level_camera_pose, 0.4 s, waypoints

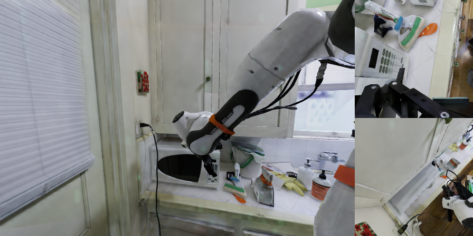R 181 325 585, 52 81 29, -1 34 -94, 88. Camera 552, 0 11 99, 100 1 0
R545581396552581529499534406088

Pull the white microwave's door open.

R541587400550566556551530419088
